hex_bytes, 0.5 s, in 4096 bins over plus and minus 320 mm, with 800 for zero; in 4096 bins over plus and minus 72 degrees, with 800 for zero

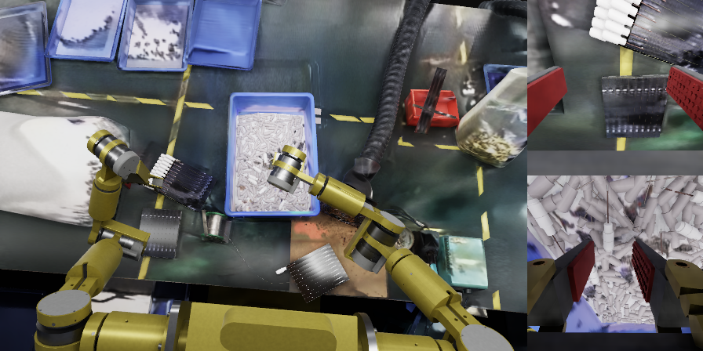R 89 1195 448, -1 97 24, -97 -6 22, 36. L -365 1137 363, 0 100 1, 99 0 -10, 83. Camera 1268, 2 94 34, 100 -2 0

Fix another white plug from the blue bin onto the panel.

8107DE8BC80C7FD80EB71800800800800800800000
